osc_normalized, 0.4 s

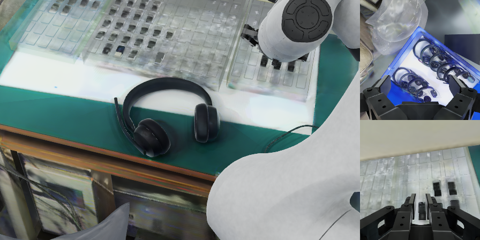R 487 -589 61, 56 -32 -77, -71 -66 -24, 15. L 335 244 312, 2 0 -100, -100 3 -2, 85. Camera -178 17 874, 56 -34 -76, -52 -85 0

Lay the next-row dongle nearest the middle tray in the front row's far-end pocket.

[0.000, 0.001, -0.038, 0.002, 0.002, -0.004, 0.63, 0.000, 0.000, 0.000, 0.000, 0.000, 0.000, -1.00]
